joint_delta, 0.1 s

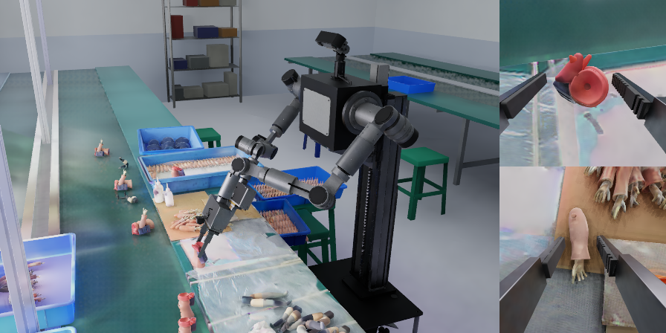R joints 139 -107 -131 -65 3 87 36, 466 -5 22, 49 8 -87, 16 -99 0, 37. L joints -130 -91 143 -74 -5 84 -43, 617 225 62, 48 7 -87, -9 -99 -13, 73. Camera 943 1614 869, -32 -88 -34, -94 34 0

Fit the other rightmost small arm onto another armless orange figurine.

R499501500503502497499498 L498496498519498486503501
